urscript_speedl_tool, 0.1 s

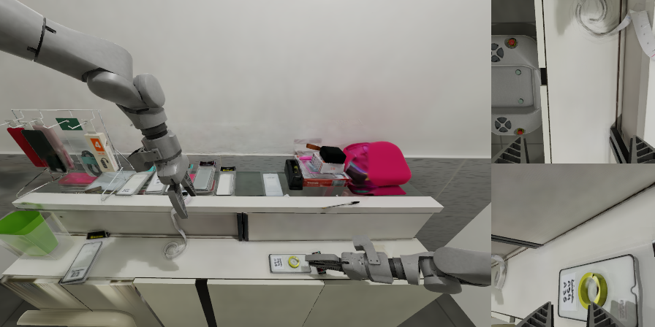R 248 670 359, -79 51 35, 55 84 1, 28. L -178 418 403, 16 99 0, 1 0 100, 84. Base. Camera 541, 0 55 84, 100 -1 0

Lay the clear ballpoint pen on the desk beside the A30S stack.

speedl(in_tool([0.030, -0.112, -0.021, 0.06, -0.40, -0.42]), a=5) # right
rq_move(193) # right
speedl(in_tool([0.000, 0.000, 0.000, 0.00, 0.00, 0.00]), a=5) # left
rq_move(73) # left
set_base([0.000, 0.000, 0.00])
